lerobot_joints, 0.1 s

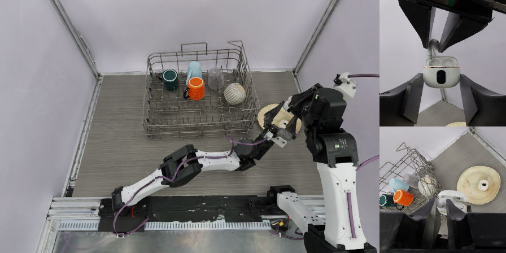R joints 4 50 77 -47 20 35, 259 -327 378, 91 -28 -32, -40 -80 -45, 18. L joints -74 147 116 74 -20 35, 255 -317 320, 51 -58 64, -58 -78 -24, 54. Camera -172 10 941, 51 2 -86, -1 -100 -3
{"right_j1.pos": 3.9, "right_j2.pos": 49.5, "right_j3.pos": 76.8, "right_j4.pos": -47.0, "right_j5.pos": 19.8, "right_j6.pos": 35.5, "right_grip.pos": 20, "left_j1.pos": -73.7, "left_j2.pos": 147.2, "left_j3.pos": 115.9, "left_j4.pos": 73.8, "left_j5.pos": -19.5, "left_j6.pos": 35.3, "left_grip.pos": 61}

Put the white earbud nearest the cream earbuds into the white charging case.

{"right_j1.pos": 4.3, "right_j2.pos": 49.2, "right_j3.pos": 74.9, "right_j4.pos": -45.5, "right_j5.pos": 21.4, "right_j6.pos": 37.2, "right_grip.pos": 16, "left_j1.pos": -73.6, "left_j2.pos": 147.3, "left_j3.pos": 116.2, "left_j4.pos": 73.7, "left_j5.pos": -19.8, "left_j6.pos": 35.5, "left_grip.pos": 49}
